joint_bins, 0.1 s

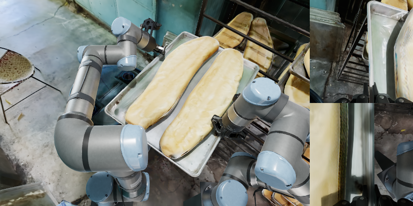R joints -31 -45 -109 -114 90 91, 198 -205 368, 1 3 -100, -54 -84 -3, 12. L joints -85 -95 -93 -59 55 23, 632 46 371, 38 -54 -75, -51 -80 32, 8. Camera -97 45 1063, 52 2 -85, 6 -100 1

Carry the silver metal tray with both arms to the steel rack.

130 129 128 127 128 132 0 127 127 129 127 128 129 1
